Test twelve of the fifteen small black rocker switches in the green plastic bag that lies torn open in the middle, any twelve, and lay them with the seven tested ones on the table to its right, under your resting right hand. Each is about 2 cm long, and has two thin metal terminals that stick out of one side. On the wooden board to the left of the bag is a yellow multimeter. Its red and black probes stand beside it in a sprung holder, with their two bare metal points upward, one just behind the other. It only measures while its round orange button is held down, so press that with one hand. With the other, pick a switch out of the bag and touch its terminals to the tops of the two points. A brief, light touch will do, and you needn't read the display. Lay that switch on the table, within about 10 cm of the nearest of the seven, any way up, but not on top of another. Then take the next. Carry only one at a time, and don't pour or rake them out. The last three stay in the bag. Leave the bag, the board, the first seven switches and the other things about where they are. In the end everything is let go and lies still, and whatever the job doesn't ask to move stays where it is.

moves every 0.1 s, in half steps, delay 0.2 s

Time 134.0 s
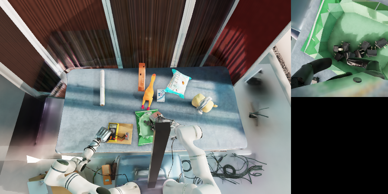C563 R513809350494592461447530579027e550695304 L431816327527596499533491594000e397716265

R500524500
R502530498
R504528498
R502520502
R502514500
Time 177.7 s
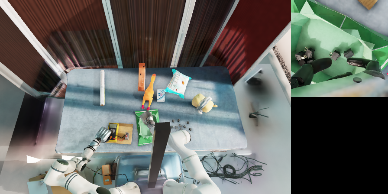C563 R498813357504600494444507583028e541709302 L431816327527596499533492594000e397716265

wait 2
R500512500
R500524500
R502530498
R502528498
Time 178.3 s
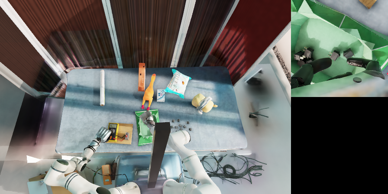C563 R498814357504600494445507583028e540710302 L431816327527596499533492594000e397716265

R500522498
R500516498
R500508498
R502508496
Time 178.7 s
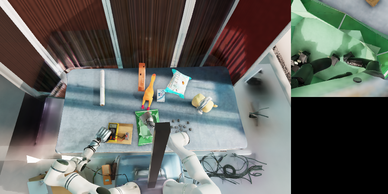C563 R498819358504600495445507583028e540715301 L431816327527596499533492594000e397716265

R502506494
R502506494
R504506494
R504506494
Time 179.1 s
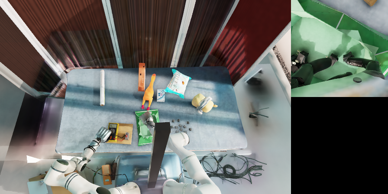C563 R498819358504600495445506583028e540716301 L431816327527596499533492594000e397716265

R502506494
R502506494
R516506499
R530506504
R538506506
R536506506
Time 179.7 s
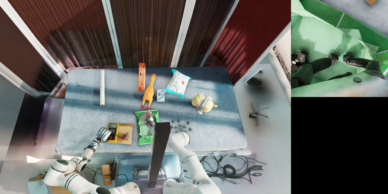C563 R499819358504600495444506583028e541716301 L431816327527596499533492594000e397716265

R522504501
R512502499
R504490498502494498500
R502480500506486496500
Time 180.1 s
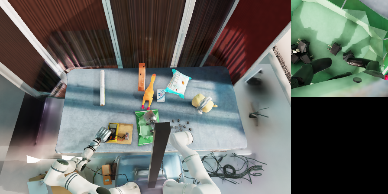C563 R504819360504600495445507583028e545715303 L431816327527596499533492594000e397716265

R497478510519464491500
R495480520529446488500
R495490518531444486500
R495492520531446486500
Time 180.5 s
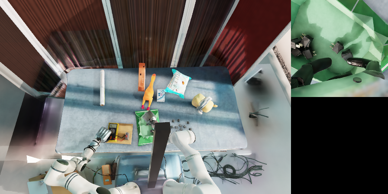C563 R504817359509600503431504572028e548714304 L431816327527596499533492594000e397716265

R493494516525454489500
R495498514521462491500
R493496512514474493500
R496498508510484495500
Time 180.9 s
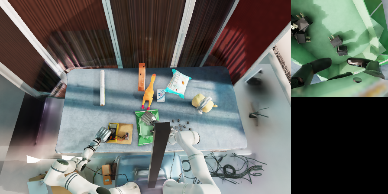C563 R503816363512596525410500544028e554718304 L431816327527596499533492594000e397716265

R496498506506492498500
R498498504
R498496502
R498496502
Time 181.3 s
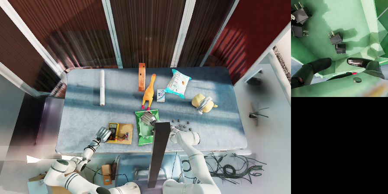C563 R502816364513594532406501535028e555720304 L431816327527596499533492594000e397716265

R498496502
R498496504
R498496502
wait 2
R500496504
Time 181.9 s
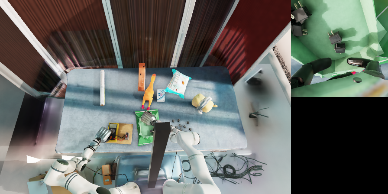C563 R502816364512594532406500535028e555721304 L431816327527596499533492594000e397716265

R500498502
hold
hold
hold
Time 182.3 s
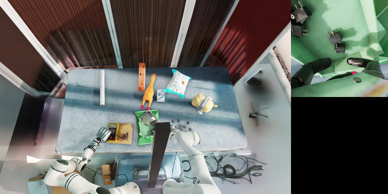C563 R502815364512594532406500535028e555721304 L431816327527596499533492594000e397716265

R496506496500512500494
R495514490500524500494
R491528483496518502500
R495534490496506502500
R500528498
R502524496
